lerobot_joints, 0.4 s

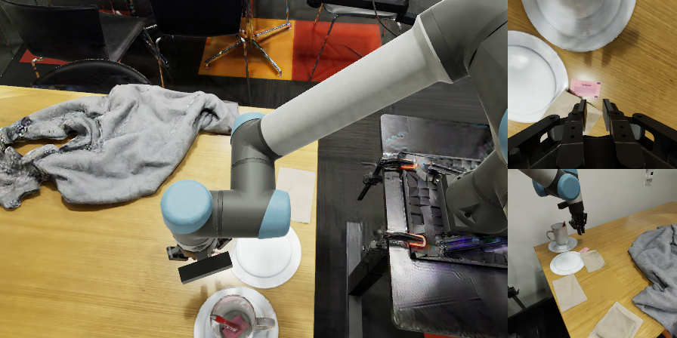R joints -173 -55 98 -135 -95 -109, 622 193 121, 5 -8 -100, 90 44 1, 20. Camera 482 434 878, 6 -52 -85, -99 -12 0
{"j1.pos": -172.8, "j2.pos": -55.1, "j3.pos": 97.6, "j4.pos": -134.8, "j5.pos": -94.7, "j6.pos": -109.2, "grip.pos": 24}

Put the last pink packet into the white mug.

{"j1.pos": -175.9, "j2.pos": -48.6, "j3.pos": 95.4, "j4.pos": -136.4, "j5.pos": -89.9, "j6.pos": -102.3, "grip.pos": 30}
